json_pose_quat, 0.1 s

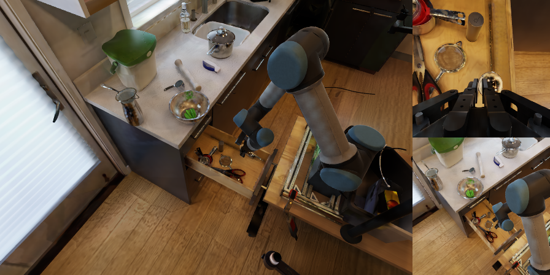R 421 13 -180, 34 -22 -91, -4 -97 22, 6. Camera 266 684 853, 29 -50 -81, -86 -50 0
{"arm": {"position": [0.421, 0.013, -0.180], "rotation": [0.112, 0.978, -0.001, 0.174], "gripper": 0.006}}

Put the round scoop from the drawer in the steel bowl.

{"arm": {"position": [0.425, 0.023, -0.103], "rotation": [0.083, 0.977, -0.087, 0.174], "gripper": 0.000}}
